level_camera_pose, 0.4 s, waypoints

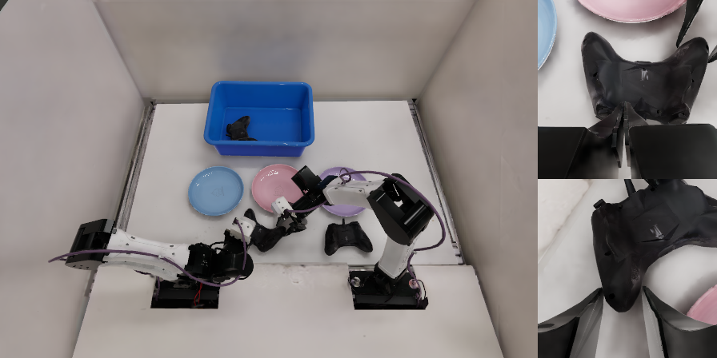R 33 929 330, -75 49 -45, -51 2 86, 38. L -78 910 298, 40 43 81, 90 2 -45, 2. Camera 967, -1 87 49, 100 1 0
R508732332425549455449502586038 L480728325540543581590502455002

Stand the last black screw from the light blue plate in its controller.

R508732332425549455449502586036 L481727324540543581589501455017
